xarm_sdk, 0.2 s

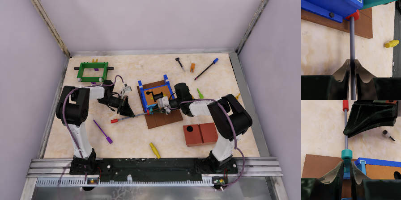R 268 -1 86, -12 97 -22, 91 20 36, 10. L 271 106 35, -15 -91 -38, -68 -19 71, 8. Camera -159 -17 945, 49 3 -87, 0 -100 -3
right.set_servo_cartesian([268.2, -0.7, 85.7, 121.5, -64.9, 158.2])
right.set_gripper_position(96)
left.set_servo_cartesian([270.6, 105.9, 34.9, 118.2, -36.0, -26.9])
left.set_gripper_position(78)

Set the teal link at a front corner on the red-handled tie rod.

right.set_servo_cartesian([268.1, -0.5, 85.7, 121.7, -64.9, 157.9])
right.set_gripper_position(0)
left.set_servo_cartesian([272.8, 98.6, 34.7, 118.3, -36.4, -27.0])
left.set_gripper_position(27)
